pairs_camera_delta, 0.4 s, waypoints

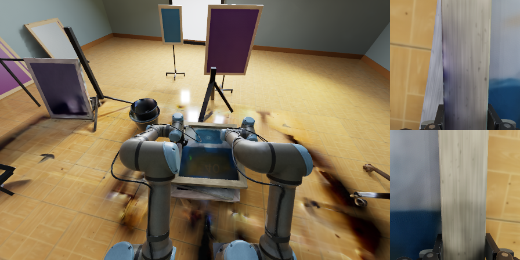R 342 165 1211, -2 71 70, 100 7 -4, 46. L -122 136 1224, -2 71 71, 100 6 -3, 46. Camera 1145, 2 -70 -71

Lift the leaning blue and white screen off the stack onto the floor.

R: position x=+139 y=+45 z=-46 rotation rx=+0.3 ry=+0.0 rz=+0.0 grip=-40 | L: position x=+140 y=+41 z=-44 rotation rx=+0.2 ry=+0.5 rz=+0.6 grip=-41
